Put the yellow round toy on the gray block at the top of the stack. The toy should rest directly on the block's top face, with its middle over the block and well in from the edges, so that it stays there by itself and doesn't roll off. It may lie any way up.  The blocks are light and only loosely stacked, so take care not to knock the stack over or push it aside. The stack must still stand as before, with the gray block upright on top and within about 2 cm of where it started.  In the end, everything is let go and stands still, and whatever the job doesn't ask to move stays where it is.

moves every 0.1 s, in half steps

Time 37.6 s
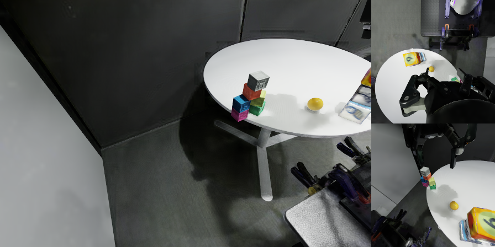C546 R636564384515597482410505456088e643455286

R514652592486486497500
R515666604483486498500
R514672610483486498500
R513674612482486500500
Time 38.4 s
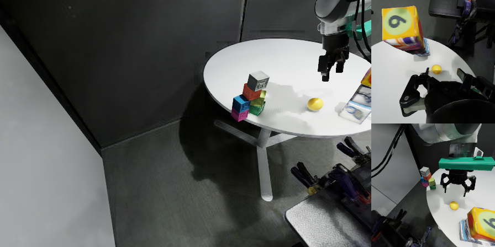C546 R641613406523592469416503445088e631477330

R500654574496496504500
R496620556499498506500
R493590544501498507500
R492550534503500508500
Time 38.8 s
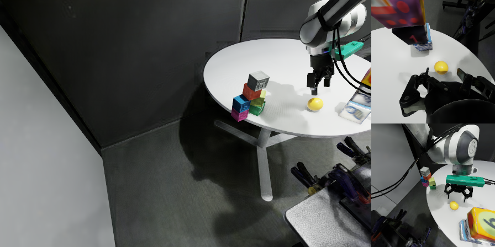C546 R642632411524591468417502444088e629491341

R490522529503500508500
R490504524503500508500
R491498522503500508500
R491498518503500508500
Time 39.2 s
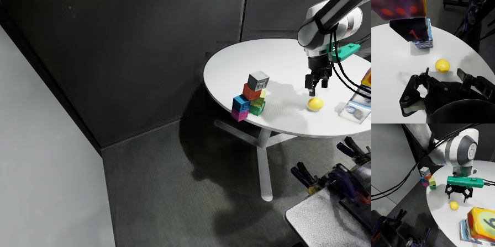C546 R642633412524592468417503444088e629493342

R491500513501500507500
R495500511501500507500
R496502507
R498502504
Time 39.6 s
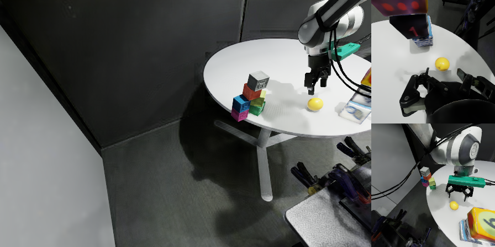C546 R641633414521593469417500444088e630493343

hold
hold
hold
hold
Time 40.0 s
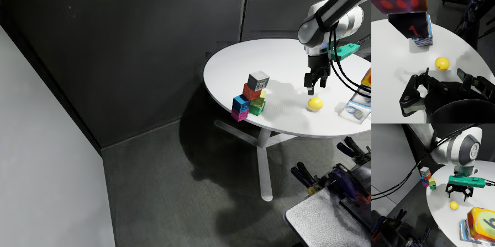C546 R641633414521593469417500444088e630494343

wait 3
R503516495
R503532490
R506548483
R508556479
R509554478
